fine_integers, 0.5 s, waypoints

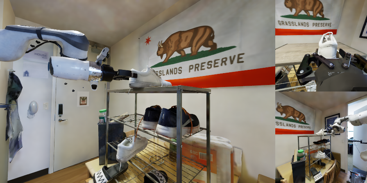R 619 -59 686, 99 -17 -2, -17 -99 1, 88. Camera 264 -516 594, 65 76 3, 76 -65 2
61945,-5924,68600,21498,-1723,21105,8796

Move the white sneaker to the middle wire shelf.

67592,-7291,69419,21366,-1764,21302,8779
